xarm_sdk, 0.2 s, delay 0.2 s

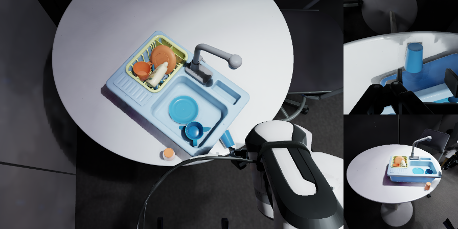R 517 -157 95, 37 29 -88, -45 89 11, 62. Camera 392 44 821, 29 0 -96, 0 -100 0
arm.set_servo_cartesian([517.2, -156.6, 94.9, 173.0, 27.2, -156.2])
arm.set_gripper_position(602)

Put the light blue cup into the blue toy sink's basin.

arm.set_servo_cartesian([520.9, -159.5, 80.2, 173.0, 29.5, -153.7])
arm.set_gripper_position(600)
